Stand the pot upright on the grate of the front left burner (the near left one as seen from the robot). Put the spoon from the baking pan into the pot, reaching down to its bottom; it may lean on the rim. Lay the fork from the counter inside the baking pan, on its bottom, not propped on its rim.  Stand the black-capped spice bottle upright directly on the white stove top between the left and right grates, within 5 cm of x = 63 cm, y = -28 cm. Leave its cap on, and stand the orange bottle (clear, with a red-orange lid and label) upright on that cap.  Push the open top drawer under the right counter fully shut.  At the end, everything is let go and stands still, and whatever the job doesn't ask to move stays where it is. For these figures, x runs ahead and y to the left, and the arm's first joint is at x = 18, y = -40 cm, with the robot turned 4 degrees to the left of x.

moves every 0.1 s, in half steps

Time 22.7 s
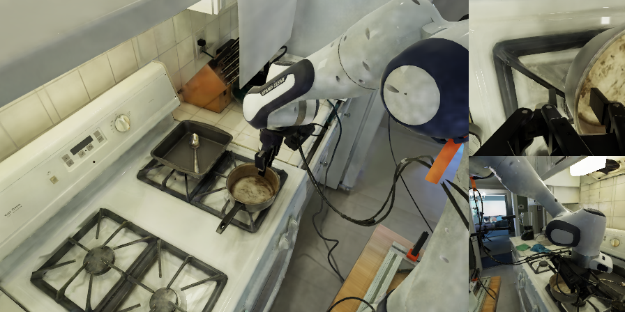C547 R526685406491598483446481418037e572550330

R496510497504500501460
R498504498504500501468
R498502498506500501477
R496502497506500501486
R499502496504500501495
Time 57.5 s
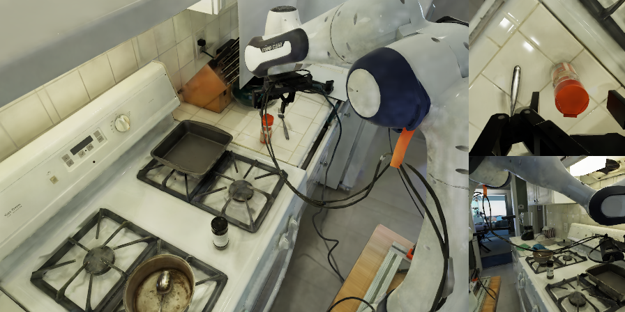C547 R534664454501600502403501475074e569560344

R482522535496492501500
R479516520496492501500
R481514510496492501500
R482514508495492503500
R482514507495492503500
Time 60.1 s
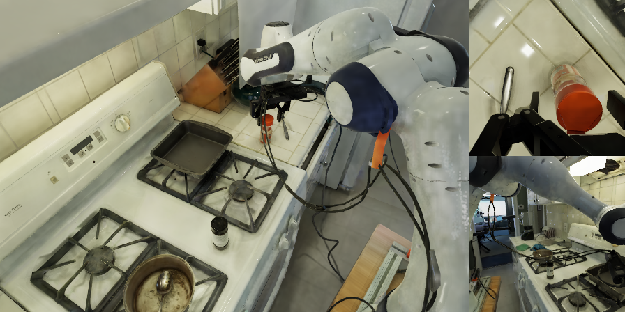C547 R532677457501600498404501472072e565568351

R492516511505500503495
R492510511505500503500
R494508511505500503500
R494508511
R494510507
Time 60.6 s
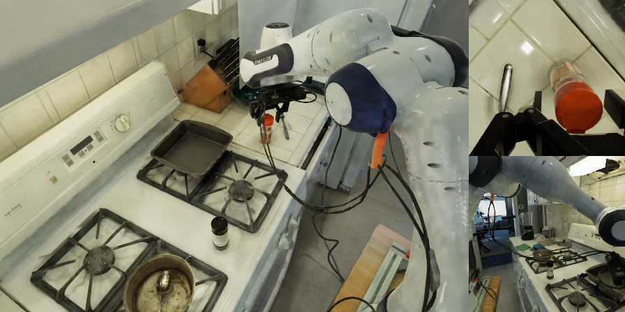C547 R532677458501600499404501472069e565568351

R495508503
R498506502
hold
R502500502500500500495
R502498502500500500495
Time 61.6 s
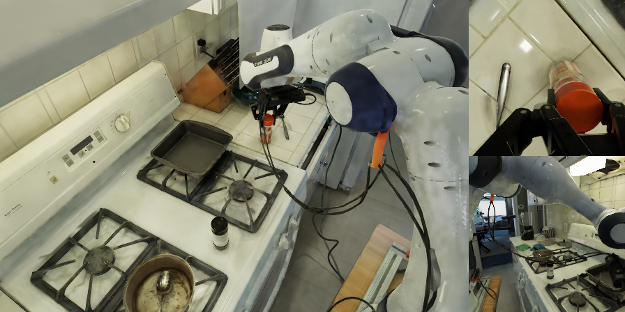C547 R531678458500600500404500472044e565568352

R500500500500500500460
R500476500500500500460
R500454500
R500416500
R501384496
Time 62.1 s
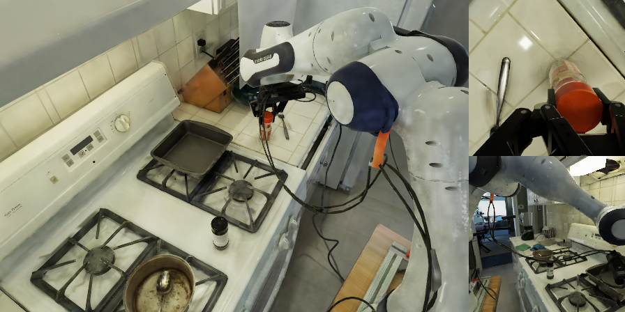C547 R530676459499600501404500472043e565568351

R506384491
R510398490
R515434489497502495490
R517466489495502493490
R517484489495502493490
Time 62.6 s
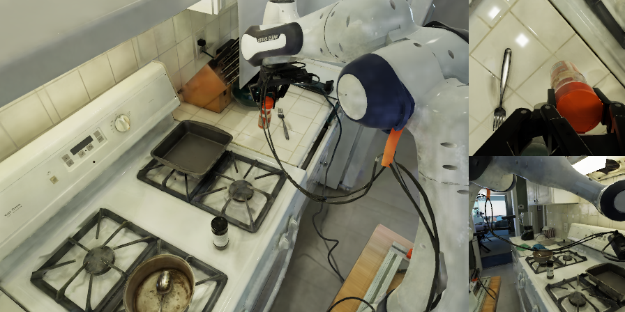C547 R529661459497600501404497471043e568563348

R516490491495502493490
R516490493497502493490
R514490493497502493490
R511490494497502493490
R507490497
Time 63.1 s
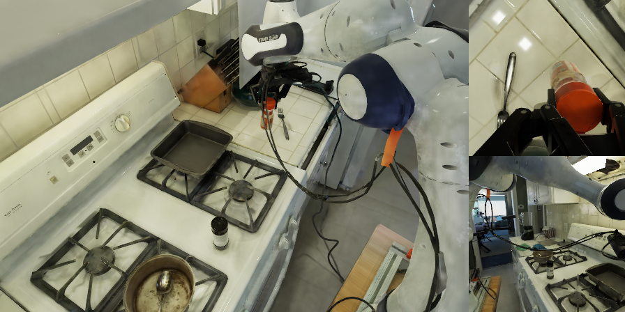C547 R531660458499600500404499471043e568563348

R502492498
R500496500
R498498498
hold
hold
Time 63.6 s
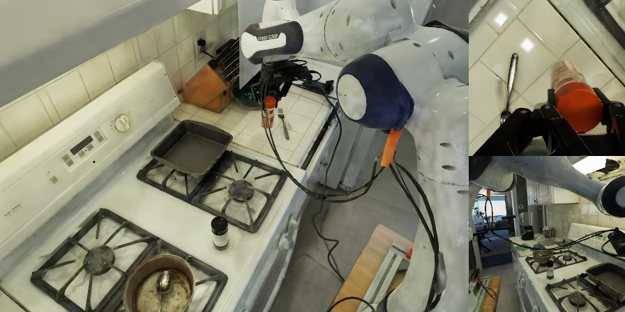C547 R531659458500600500404500472043e568563348

hold
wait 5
R492498478
R484496458
R469488412
R457478375
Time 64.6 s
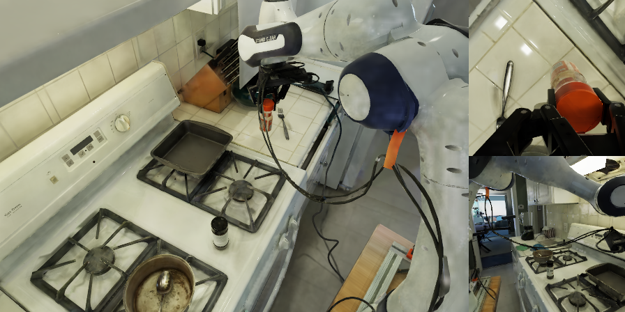C547 R528659452502600498404501472043e568560344

R447470344
R442468327505500503490
R444468317505500505490
R444470315505500505490
R448470316505500505490
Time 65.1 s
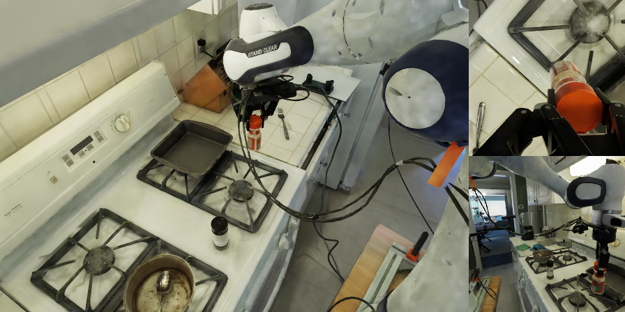C547 R516654422503600497404502472043e573548326

R448472320507500506490
R449472324507500508490
R448472326507500508490
R448476328507500508490
R445480331507500506490
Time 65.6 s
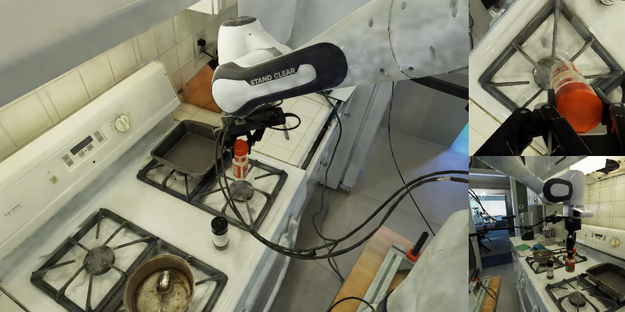C547 R505649388503600497404502472043e583541310

R445490333507500506490
R444500337507500506490
R450508357507500508490
R456512377507502508490
R466512409505502507490
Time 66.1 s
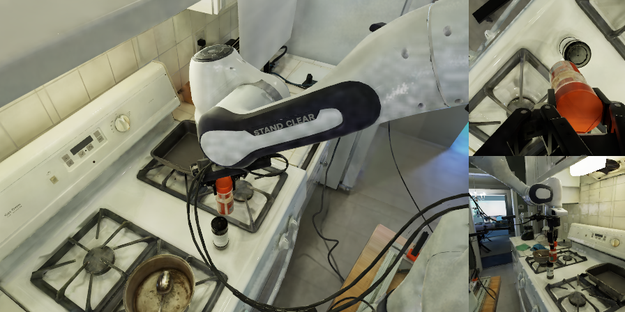C547 R495649358503600499404503471043e589540301

R473510435503502507490
R480504467502502509490
R486500487502502509490
R489498496502502509490
R488496498502502509490
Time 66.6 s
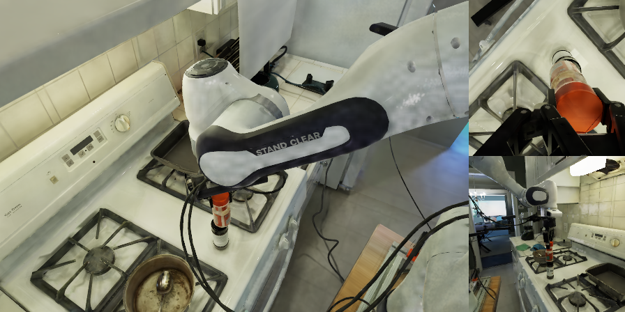C547 R494651352504600499404503471043e590540300

R488496498502502509490
R488496498500502508490
R491496496501502506490
R495496497
R496498497
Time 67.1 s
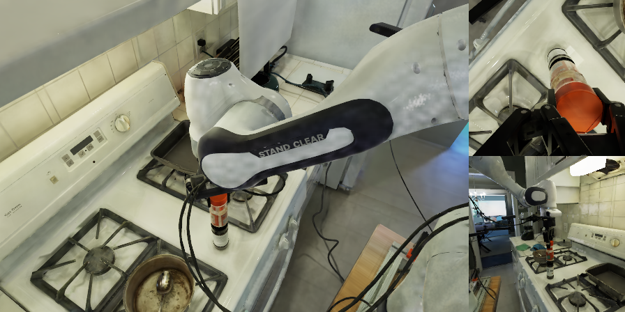C547 R493650352500600500404500472043e591540299

hold
hold
hold
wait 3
R497508504
R497516505
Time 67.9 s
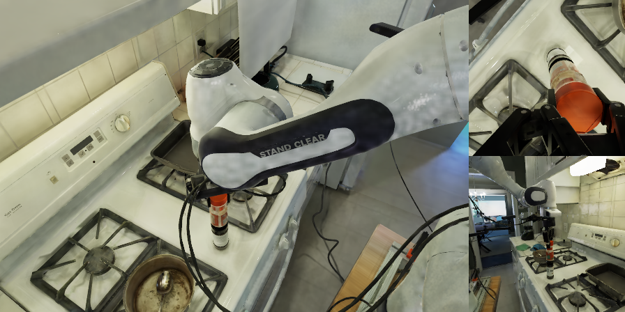C547 R493650352500600500404500472043e591539299

R497520505
R497522504
R495522503
R495522503
R495516505
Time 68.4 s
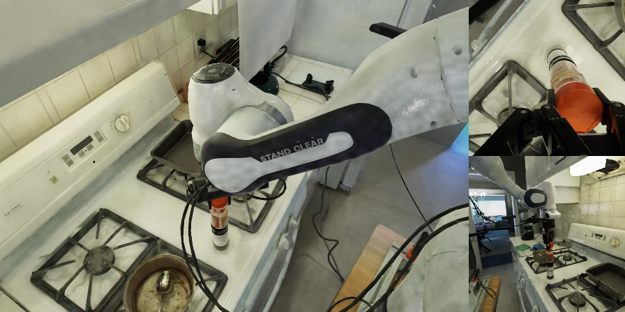C547 R493653352499600500404500473043e590540299

R495512505
R493508505498498498527
R493508505498498498527
R493508503498498498527
R493508505498498498520
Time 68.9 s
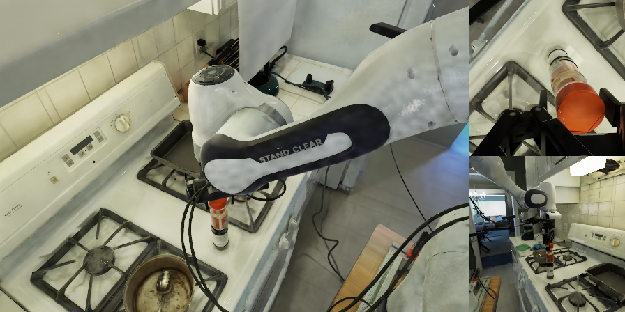C547 R493653352500600500404500473063e590540299

R493506505500498500511
R493504503
R497502504
hold
hold
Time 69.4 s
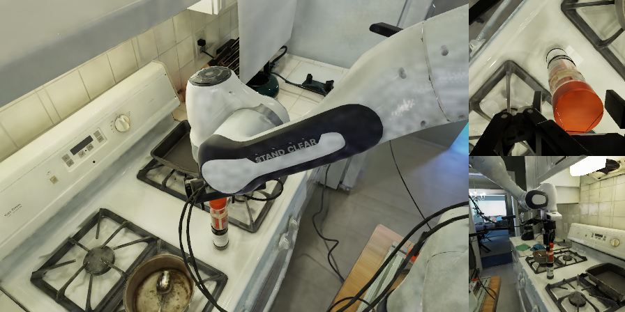C547 R492654353500600500404500473070e589540300

hold
hold
hold
R502476500502500502500
R502454500503500505500
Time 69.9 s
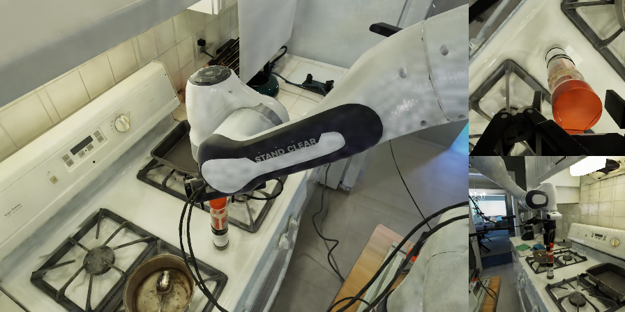C547 R492653353499600500404499472070e589540300

R508408510506500511500
R519370518509500516500
R552396562506504511500
R584436599501506504500
R603488632498508498500
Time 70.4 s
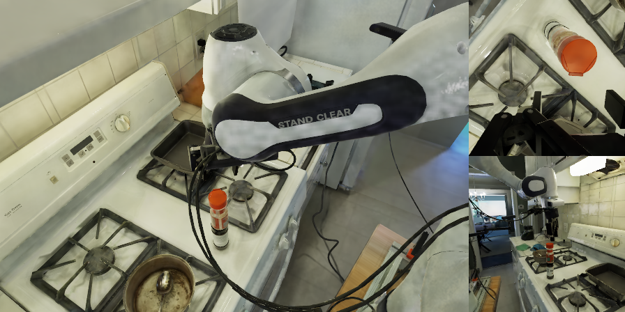C547 R495637364490599506404492473070e597539296

R604522648495508493500
R595538652496508491495
R582544654496508491495
R571546658496508491492
R566550665497506493495
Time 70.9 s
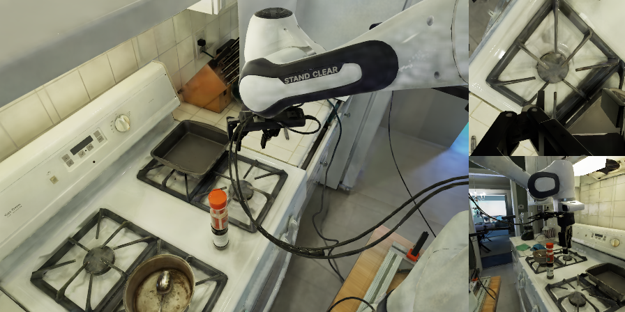C547 R514643393493600503402494479062e592540304

R561552668497506493491
R559554669497508493495
R555554669497508495491
R553552668497508495495
R554552671497508495490
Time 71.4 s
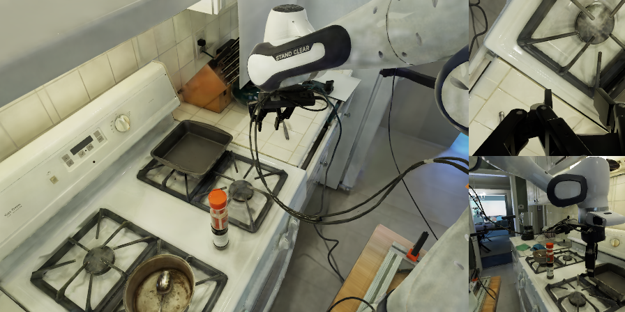C547 R528652424496600503401497484049e581545321

R554552673497508495495
R556554671495508495491
R556554671493508494495
R556564665491508494491
R554572662491508494495
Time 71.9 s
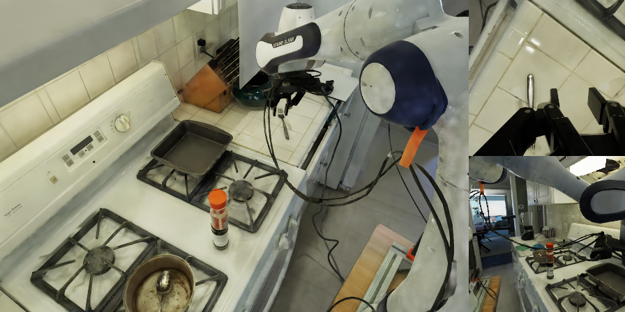C547 R541662454498600503400498490036e572558343

R548594651493506494500
R542610642495502497500
R531616615
R521614594
R509588567
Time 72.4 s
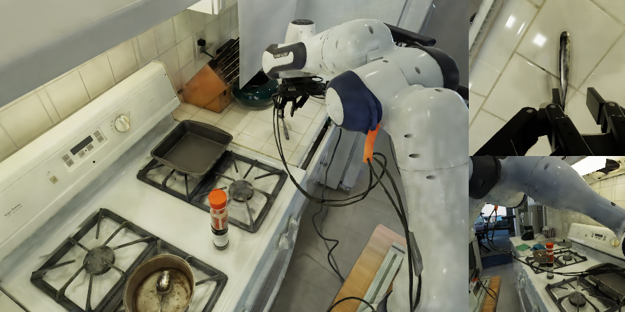C547 R552683476500600502400500492034e570578362

R500562549
R492528531
R487506516
R487492505
R488490500
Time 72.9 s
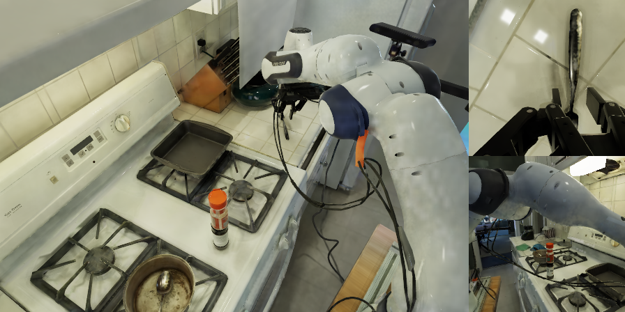C547 R552689482501600502400501491034e570588367

R491492496
R493496494
R495498497
hold
hold
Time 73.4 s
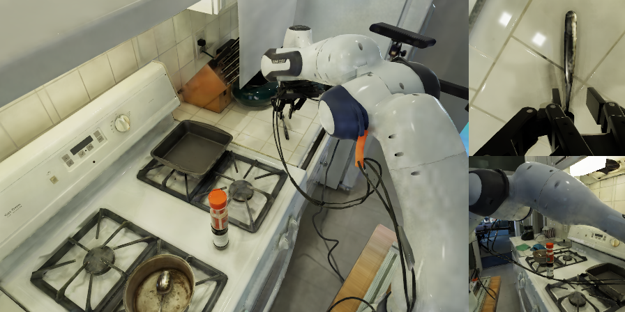C547 R551688481500600500400500491034e570588367

hold
hold
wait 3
R500516502
R499532504
R499546506
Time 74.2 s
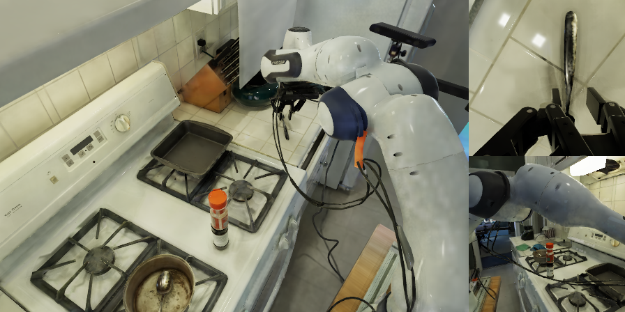C547 R551690481500600499400500491034e570589368

R498556508
R498548510
R497538514
R497522516506500499466
R499510516506500499466
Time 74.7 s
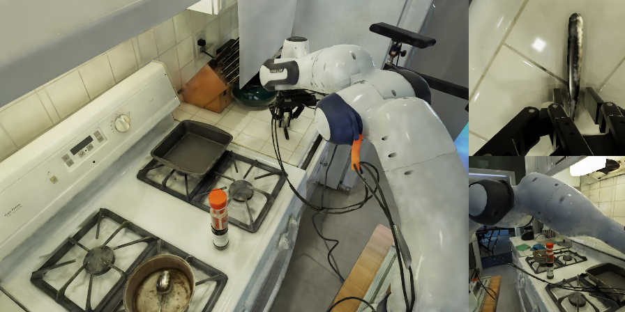C547 R551698481500600497400500491027e570594370

R499506514506500499469
R501506513506500499478
R501506513506500499487
R502506511506500499490
R502490509504500499490
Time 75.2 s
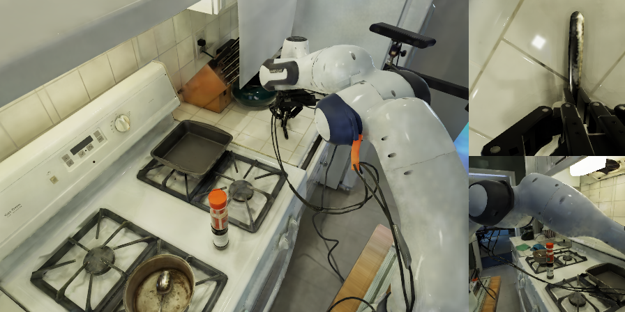C547 R551697482500600499400500491010e570594370

R503472507502500498490
R502436502
R502402500
R506382493
R510372484
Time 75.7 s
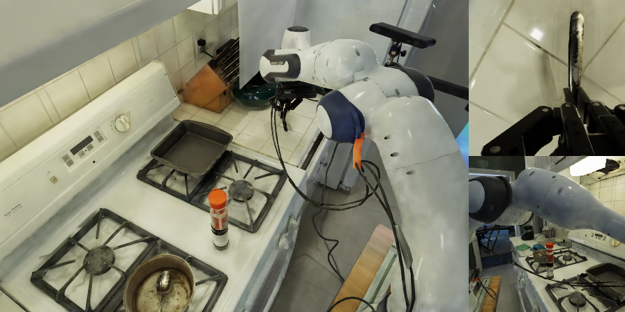C547 R549687485498600502400499491010e570591369

R512392480495502497490
R515416479495502495490
R515448479495502495490
R515472479495502493490
R515482479495502493490
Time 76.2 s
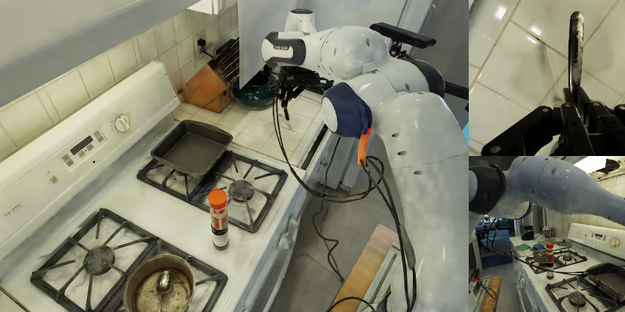C547 R549676485497600502400498491010e571587367

R515486479493502492490
R513486478493502494490
R513486478495502495490
R510484484497502495490
R507484487
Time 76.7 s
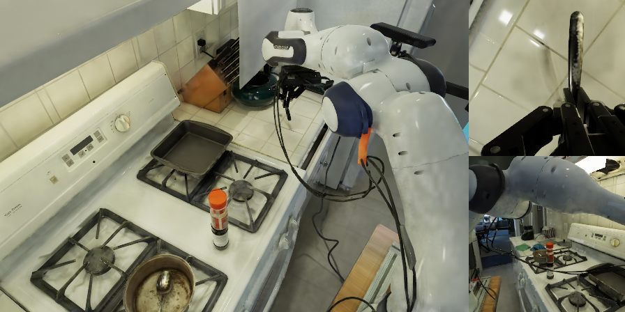C547 R550676484499600501400499491010e571586367

R503490486
R500496490
R500502492
R501504496
R500504500
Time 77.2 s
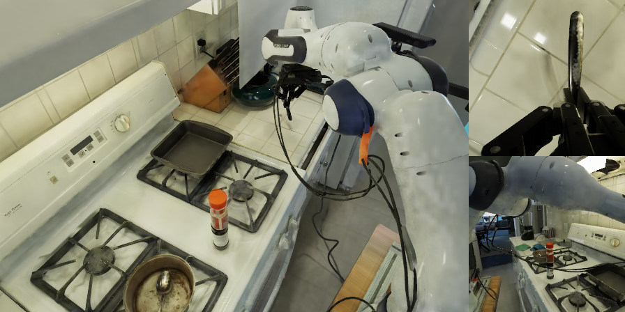C547 R551674482500600499400500491010e571584366

hold
R499500504
R499500506
R499500506
R499500506
R499500506
R499500506
R499500504
hold
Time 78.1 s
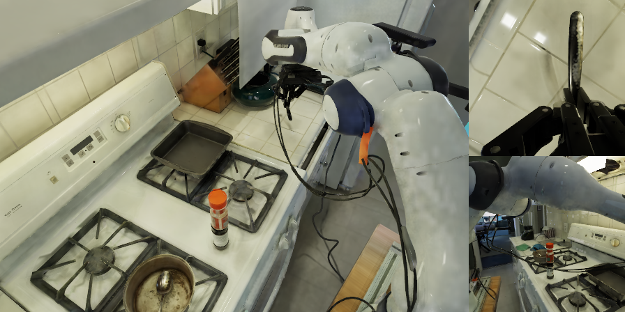C547 R551674482500600500400500491010e571584366

hold
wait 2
R488498481
R475494462
R447484420500496500490
R424472382498494500490
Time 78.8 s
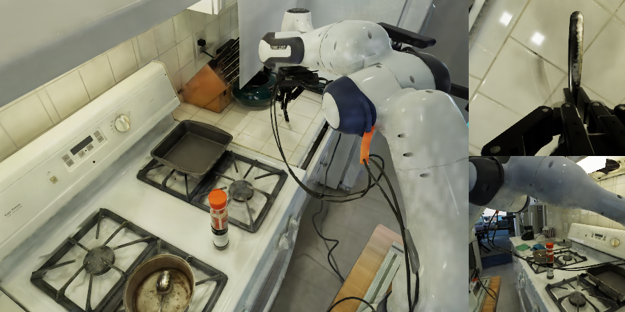C547 R546674478500600501401500490010e569580362

R403466355498494500490
R392462341498494500490
R381466347498494500490
R374474357498494502490
R361484383500494502490
